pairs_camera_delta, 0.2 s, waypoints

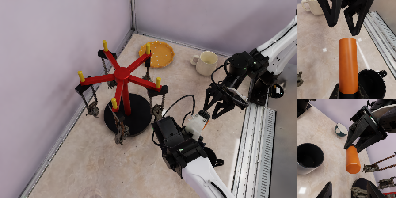R 220 44 769, -61 78 -17, -67 -61 -41, 48. L 156 121 736, 50 -14 85, 77 52 -36, 24. Camera 885, 0 -55 -83

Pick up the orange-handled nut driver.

R: position x=+0 y=+0 z=-6 rotation rx=-1.2 ry=-0.2 rz=+0.1 grip=-1 | L: position x=-2 y=+0 z=+1 rotation rx=-0.1 ry=-0.5 rz=-0.2 grip=-24
